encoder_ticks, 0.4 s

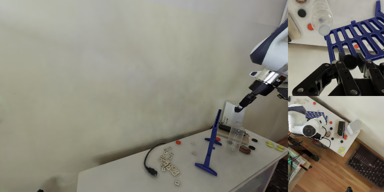R joints -23 -1 0 -146 45 148 -77, 466 -141 285, 33 28 -90, -32 93 17, 30. Camera 115 542 539, 89 -34 -30, -36 -93 1
1786,2034,2052,386,2562,3737,1178,30

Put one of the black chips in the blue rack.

1865,2032,2124,365,2550,3856,1146,0
